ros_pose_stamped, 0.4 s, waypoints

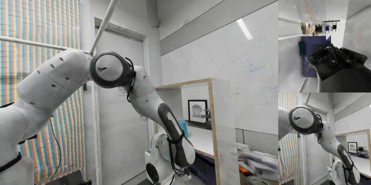R 750 -95 -103, 99 10 -13, 14 -5 99, 4. Camera 153 -453 247, 56 83 4, 83 -56 -7
pose: {position: {x: 0.7498, y: -0.0952, z: -0.1033}, orientation: {x: 0.521, y: 0.544, z: 0.501, w: 0.426}}
gripper: {position: 0.0041}

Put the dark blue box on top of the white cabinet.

pose: {position: {x: 0.6727, y: -0.1069, z: -0.0968}, orientation: {x: 0.494, y: 0.590, z: 0.523, w: 0.367}}
gripper: {position: 0.0003}
